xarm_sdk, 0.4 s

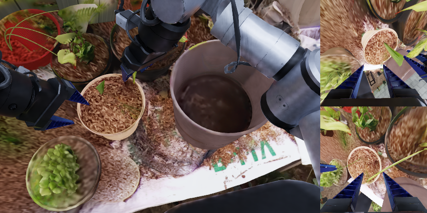R 512 17 215, 12 44 -89, 48 -81 -33, 60. L 435 171 215, 9 -47 -88, 46 -76 46, 61. Camera 142 31 807, 40 -9 -91, -23 -97 0
right.set_servo_cartesian([512.2, 17.2, 214.9, -159.4, -18.0, 24.2])
right.set_gripper_position(493)
left.set_servo_cartesian([434.8, 171.0, 215.3, 152.5, 8.5, 26.5])
left.set_gripper_position(502)

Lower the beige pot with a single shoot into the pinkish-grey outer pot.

right.set_servo_cartesian([512.8, 21.6, 201.4, -158.5, -18.5, 24.9])
right.set_gripper_position(503)
left.set_servo_cartesian([436.4, 159.5, 201.6, 151.8, 9.5, 27.0])
left.set_gripper_position(504)
